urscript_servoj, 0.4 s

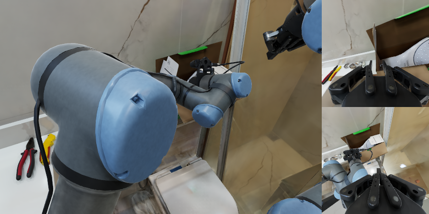R joints -72 -53 -113 -76 83 16, 371 -359 434, 49 2 -87, 0 -100 -3, 0. L joints -136 -124 -90 -42 150 -51, 555 -123 203, 70 52 -49, 39 -85 -35, 35. Camera -123 -1 708, 74 -7 -67, -10 -100 0
servoj([-1.2634, -0.9267, -1.9669, -1.3225, 1.4461, 0.2767]) # right
rq_move(255) # right
servoj([-2.3682, -2.1718, -1.5653, -0.7317, 2.6158, -0.8934]) # left
rq_move(152) # left

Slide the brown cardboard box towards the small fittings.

rq_move(254) # right
servoj([-2.3525, -2.1836, -1.5737, -0.6897, 2.6110, -0.8647]) # left
rq_move(154) # left
